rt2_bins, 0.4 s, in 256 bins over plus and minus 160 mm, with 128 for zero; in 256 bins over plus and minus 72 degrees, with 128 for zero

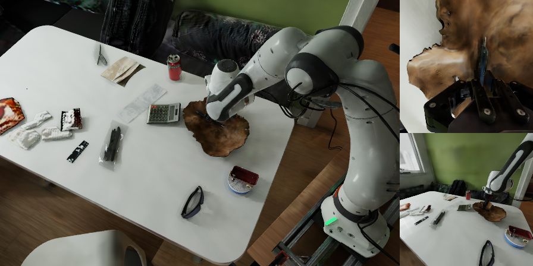R 615 27 34, 15 5 -99, -32 95 0, 20. Camera 36 597 1135, 42 -36 -83, -67 -74 -1

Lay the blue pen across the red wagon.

0 128 128 130 128 128 128 255
